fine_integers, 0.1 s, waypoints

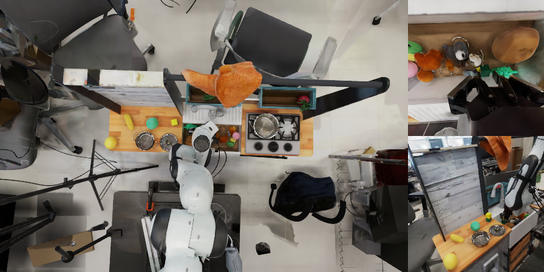R 666 -43 -55, 25 4 -97, -4 100 3, 41. Camera 567 -58 1123, 5 -1 -100, 9 -100 1
66641,-4292,-5526,-471,28830,494,4101

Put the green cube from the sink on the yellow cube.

67085,-4399,-7277,-949,28706,460,4113
